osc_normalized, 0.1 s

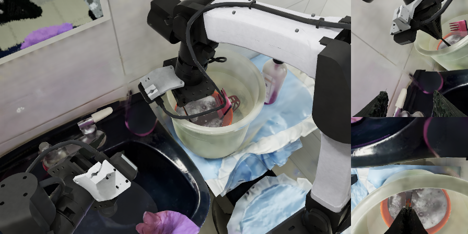R 345 -114 224, 0 16 -99, 100 -6 -1, 4. L 286 72 310, 57 -78 -27, -72 -32 -61, 44. Camera 26 97 825, 42 -26 -87, -52 -85 0

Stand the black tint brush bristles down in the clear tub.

[0.000, 0.000, 0.000, 0.000, 0.000, 0.000, 1.00, 0.000, 0.000, 0.000, 0.000, 0.000, 0.000, 0.06]
